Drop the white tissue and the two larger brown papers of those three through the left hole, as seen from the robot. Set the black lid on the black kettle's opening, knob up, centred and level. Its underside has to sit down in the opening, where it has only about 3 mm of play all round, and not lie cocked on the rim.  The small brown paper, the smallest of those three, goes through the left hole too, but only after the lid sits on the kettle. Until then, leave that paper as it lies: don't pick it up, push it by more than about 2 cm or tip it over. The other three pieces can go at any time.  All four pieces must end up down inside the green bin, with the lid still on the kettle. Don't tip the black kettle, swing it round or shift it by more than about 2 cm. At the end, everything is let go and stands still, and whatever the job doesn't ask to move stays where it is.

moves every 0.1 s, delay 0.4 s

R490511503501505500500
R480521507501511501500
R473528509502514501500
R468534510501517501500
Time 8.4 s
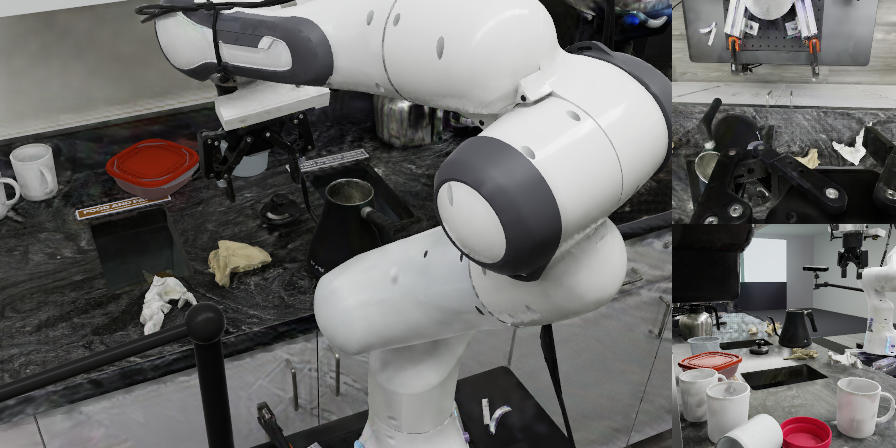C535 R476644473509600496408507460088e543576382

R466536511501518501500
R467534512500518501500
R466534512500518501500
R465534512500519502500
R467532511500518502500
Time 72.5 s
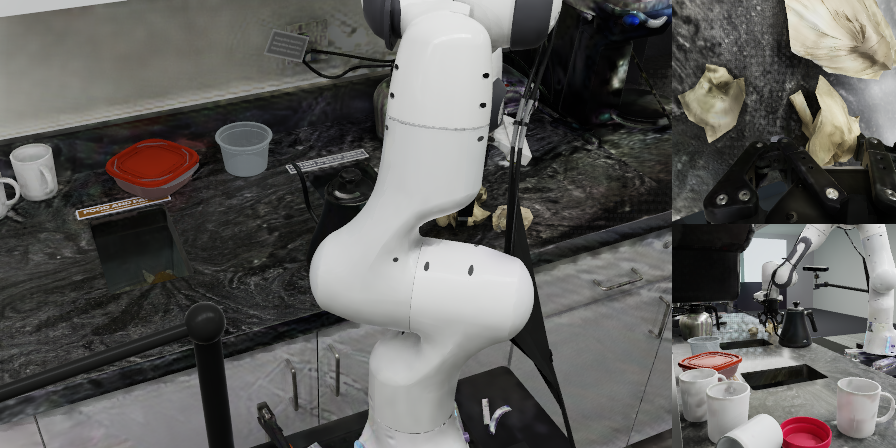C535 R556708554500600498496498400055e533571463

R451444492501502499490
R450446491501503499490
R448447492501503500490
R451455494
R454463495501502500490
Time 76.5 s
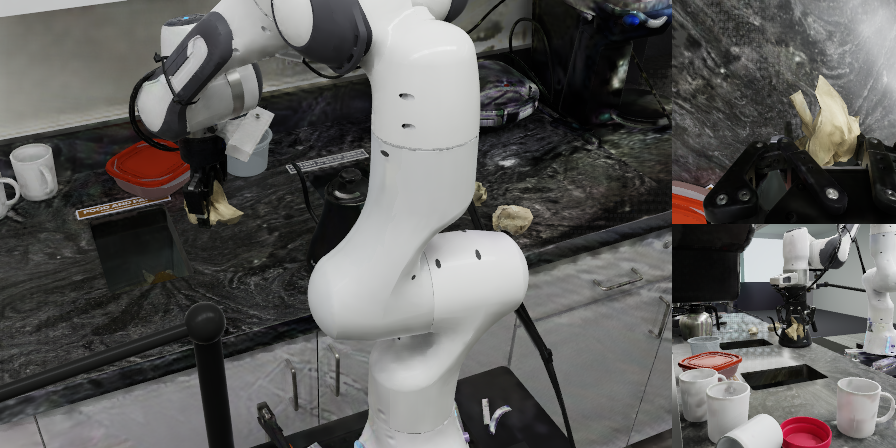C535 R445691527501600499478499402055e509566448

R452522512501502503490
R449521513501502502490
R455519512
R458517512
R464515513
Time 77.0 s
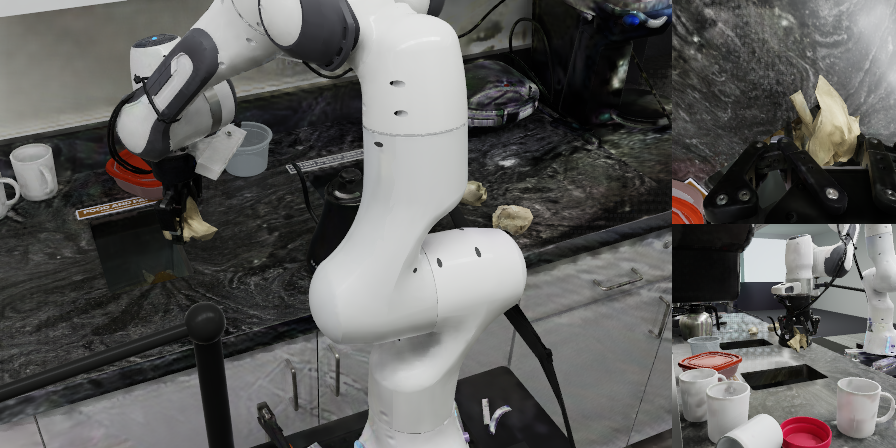C535 R434698526502600499476499403055e504569456

R468513514
R472512513501501501490
R476511512
R479510512
R481509512
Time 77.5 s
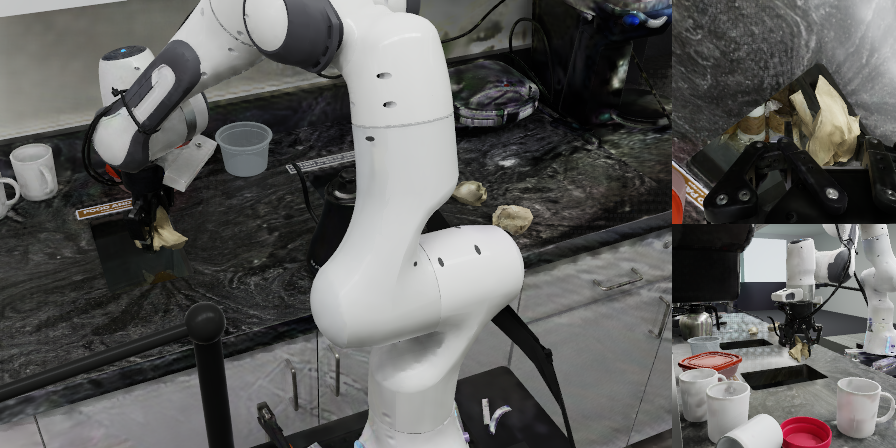C535 R421702525501600499475500403055e499574462

R482509511
R483509511
R483509511
R485509511
R488508511
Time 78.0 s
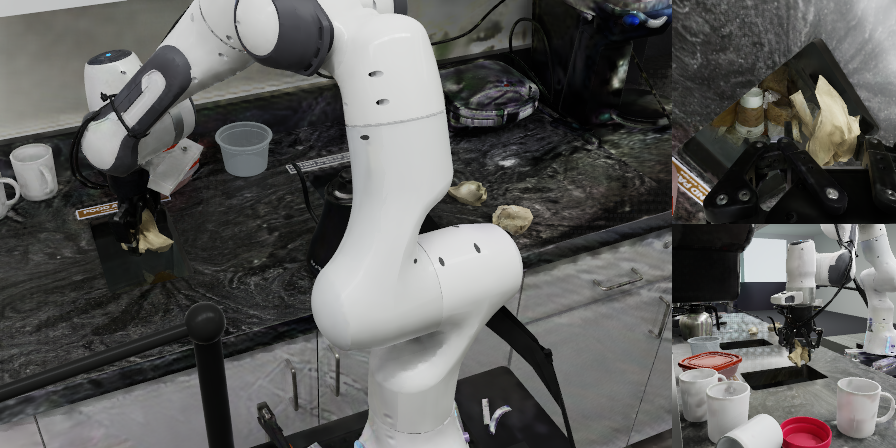C535 R415704526500600500475500403055e496577465

R490507511
R492507510
R493506510
R493506510
R493506508
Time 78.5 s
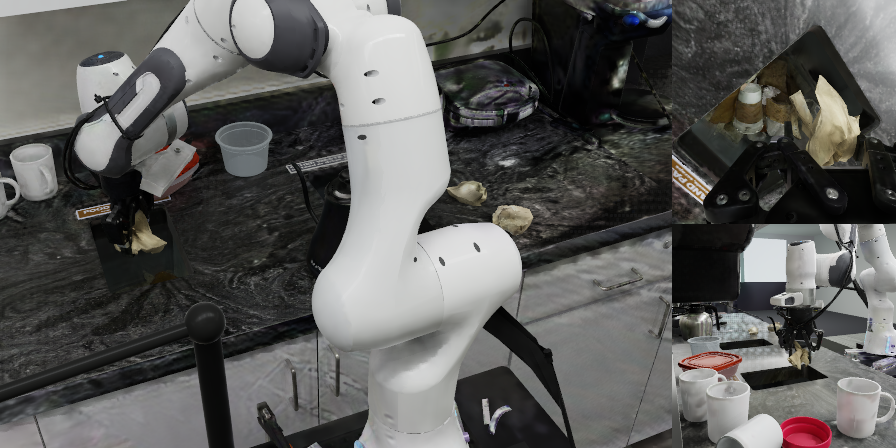C535 R412705526500600500475500403055e495578466

R494505506
R496504503
hold
hold
R502497499
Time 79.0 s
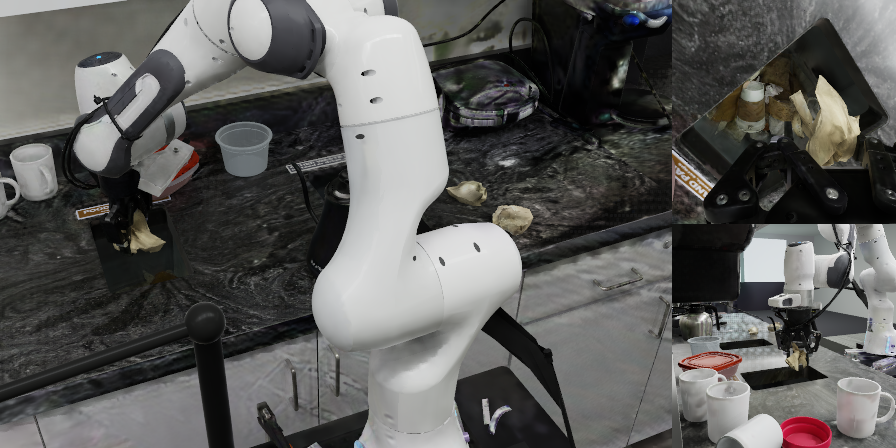C535 R411706528500600500474500403055e494580468

R502497499
R502497499
R503497499
R503497499
R503497499
R503497499
R503497499
R503497499
R502498498
R502499498
R502500498
R502501498
